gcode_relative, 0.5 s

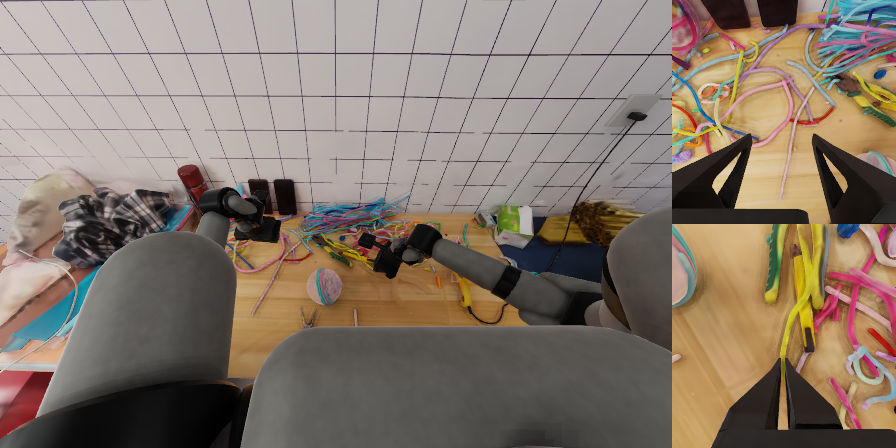R 449 -70 29, 19 33 -93, 87 -49 0, 5. L 501 281 133, 41 -3 -91, -9 -100 -1, 74. Base. Camera 63 60 631, 70 0 -71, 0 -100 -1

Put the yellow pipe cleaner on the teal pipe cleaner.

T1 G91 G1 X4.4 Y0.6 Z45.4 A-0.2 B-1.1 C0.4 S0.0
T2 G91 G1 X0.0 Y0.0 Z0.0 A0.0 B0.0 C0.0 S75.0
